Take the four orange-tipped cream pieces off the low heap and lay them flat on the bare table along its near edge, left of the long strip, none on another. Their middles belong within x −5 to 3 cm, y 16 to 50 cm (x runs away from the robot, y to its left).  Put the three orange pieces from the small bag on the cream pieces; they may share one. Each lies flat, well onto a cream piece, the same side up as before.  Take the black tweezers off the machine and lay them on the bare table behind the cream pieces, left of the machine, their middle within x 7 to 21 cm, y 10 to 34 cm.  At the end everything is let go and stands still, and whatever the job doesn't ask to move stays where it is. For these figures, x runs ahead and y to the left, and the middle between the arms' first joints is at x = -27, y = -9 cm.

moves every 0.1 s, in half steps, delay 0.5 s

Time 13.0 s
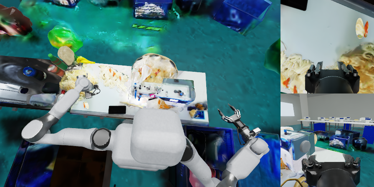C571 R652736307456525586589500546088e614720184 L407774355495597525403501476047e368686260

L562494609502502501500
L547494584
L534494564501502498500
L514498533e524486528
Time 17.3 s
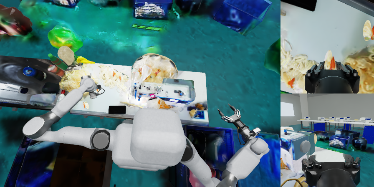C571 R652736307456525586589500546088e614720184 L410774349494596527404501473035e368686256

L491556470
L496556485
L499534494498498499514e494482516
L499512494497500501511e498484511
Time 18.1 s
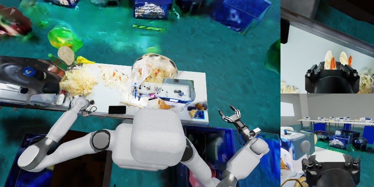C571 R652736307456525586589500546088e614720184 L398786323494596527404502472036e371687224

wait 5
L502470504
L504442505
L525432546500500500500
L545438576498502499500
L563462607498504499507
L566484614496502499507
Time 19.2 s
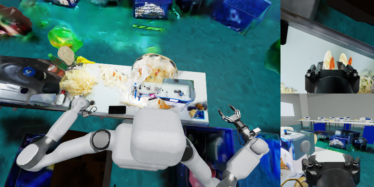C571 R652736307456525586589500546088e614720184 L398786322494597525404501471044e370686226

L570494614494502498508
L567494615494500498505
L566496614494500498506
L566494617496502499500
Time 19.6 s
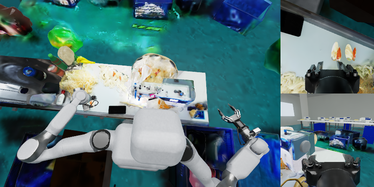C571 R652736307456525586589500546088e614720184 L405774331495597523404502471045e368686237

L566494614496500499506
L567494615494500498505
L566494614494500498507
L563494614494498498505
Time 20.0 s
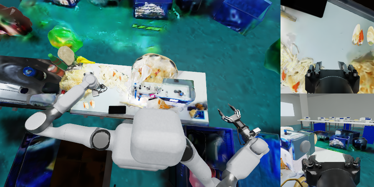C571 R652736307456525586589500546088e614720184 L420773354497598518404502472054e370685270

L546496589e574472583
L533498566497498501500e561468560
L507498533
L498498513
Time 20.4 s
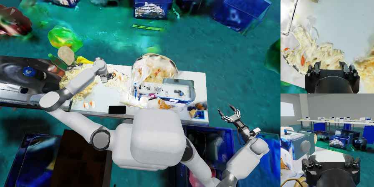C571 R652736307456525586589500546088e614720184 L435773376498599513404502473061e381683297

L493500503
hold
hold
hold
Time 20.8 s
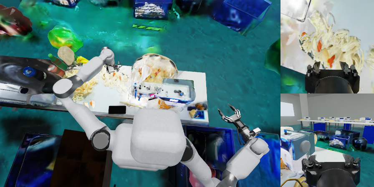C571 R652736307456525586589500546088e614720184 L445772392499600510404502472064e394680313

hold
L499520502
L498542503500496500500
L494556501
L496554502499496502500
L499530502500496500473e507500507
L500510500500498500473e505492503
